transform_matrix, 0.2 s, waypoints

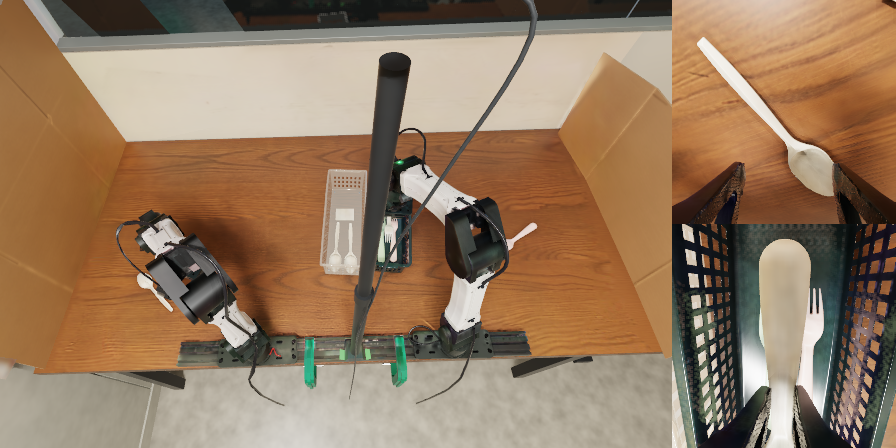R 350 -116 104, 15 -1 -99, -12 -99 -1, 14. L 204 429 65, 1 1 -100, 39 92 2, 52. Camera -199 46 985, 51 -1 -86, -3 -100 -1
right matrix: 0.981 -0.117 0.152 0.350 -0.117 -0.993 -0.007 -0.116 0.152 -0.011 -0.988 0.104; gripper: 0.014
left matrix: -0.919 0.394 0.015 0.204 0.394 0.919 0.014 0.429 -0.008 0.019 -1.000 0.065; gripper: 0.052

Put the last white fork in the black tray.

right matrix: 0.987 -0.117 0.114 0.344 -0.114 -0.993 -0.029 -0.119 0.116 0.015 -0.993 0.051; gripper: 0.000
left matrix: -0.916 0.401 -0.008 0.202 0.401 0.916 -0.003 0.425 0.006 -0.006 -1.000 0.028
